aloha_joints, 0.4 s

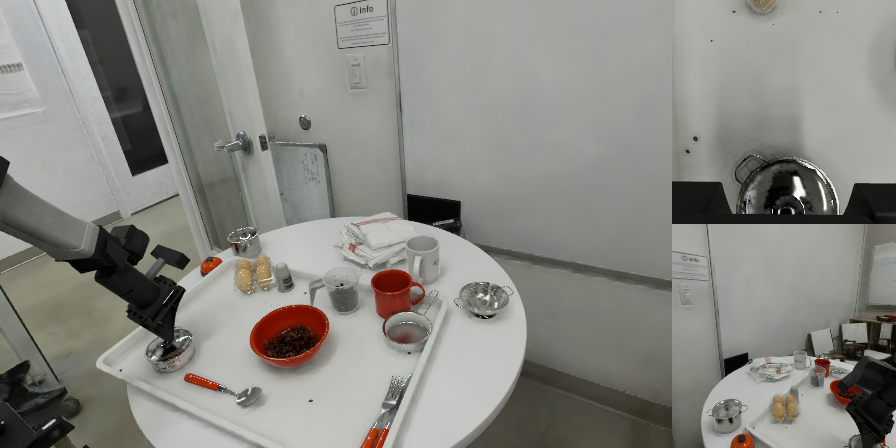R joints 30 121 69 -17 13 30, 362 189 71, 42 -2 -91, -5 -100 0, 30. Camera 72 -517 592, 72 54 -44, 54 -83 -14
[0.523, 2.112, 1.208, -0.294, 0.230, 0.530, 0.41]

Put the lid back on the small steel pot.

[0.524, 1.990, 1.232, -0.381, 0.231, 0.532, 0.41]
